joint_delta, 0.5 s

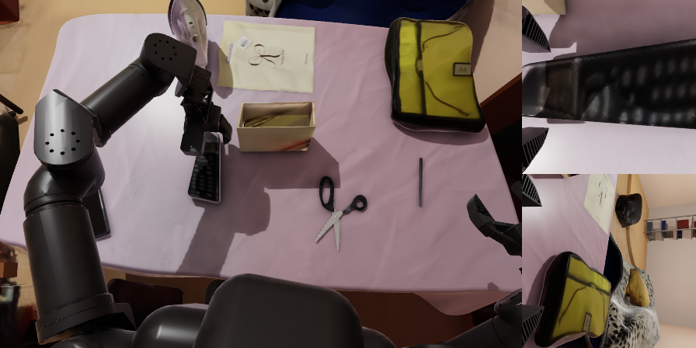R joints 8 -13 -56 -139 -2 56 78, 372 -439 216, 88 37 -28, 39 -92 -1, 94. L joints 89 150 74 -55 -19 -64 -59, 490 204 17, -7 0 -100, 1 100 0, 78. Camera 149 22 852, 29 3 -96, 11 -99 0

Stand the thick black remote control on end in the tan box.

L502503500503500502499437
